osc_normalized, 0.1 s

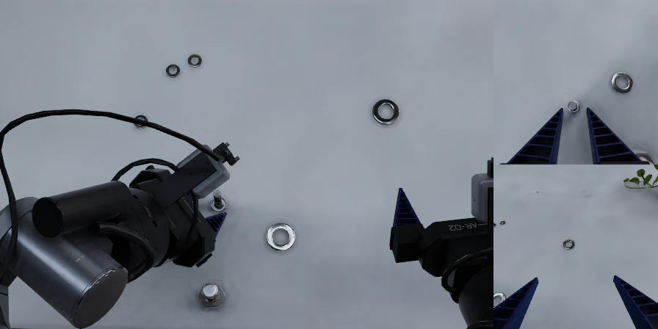R 346 -215 126, 81 14 -57, 15 -99 -2, 103. L 343 53 34, 40 -49 -77, -78 -62 0, 34. Camera 144 6 893, 28 1 -96, 3 -100 0

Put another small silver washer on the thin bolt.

[0.000, 0.000, 0.000, 0.000, 0.000, 0.000, -1.00, 0.014, 0.074, 0.037, -0.006, -0.001, 0.041, 0.34]
